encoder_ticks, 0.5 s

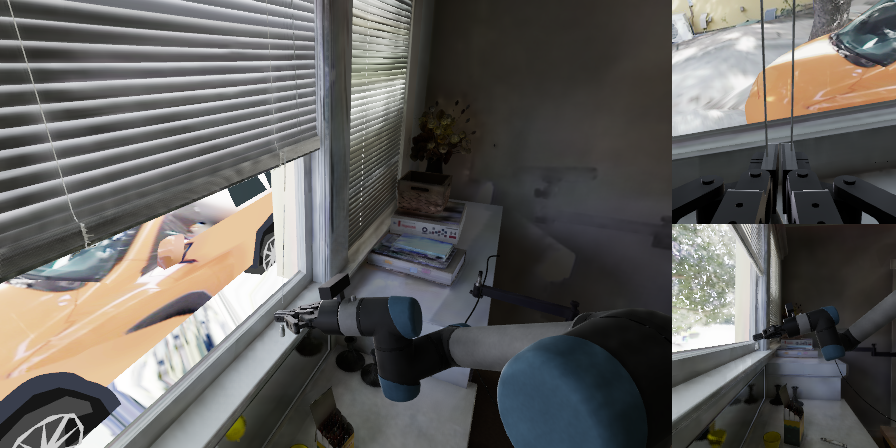R joints -213 -83 121 -197 -50 -3, 641 -66 367, 95 16 -29, 10 -98 -19, 3. Camera 193 433 881, 48 -78 -40, -85 -53 0
-374,1108,3426,-189,1481,2013,3

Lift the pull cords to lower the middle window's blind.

-336,1084,3444,-189,1454,2057,0
